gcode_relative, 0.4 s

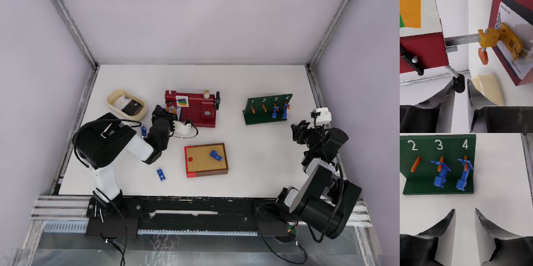R 305 -392 116, 96 13 -25, 14 -99 0, 24. L 387 167 100, 97 -6 -22, -22 3 -98, 14. Camera -147 -22 874, 48 2 -88, 2 -100 -1

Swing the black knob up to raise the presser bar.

T1 G91 G1 X0.0 Y0.0 Z0.0 A0.0 B0.0 C0.0 S23.5
T2 G91 G1 X0.2 Y0.5 Z15.6 A0.1 B0.0 C-0.1 S12.8
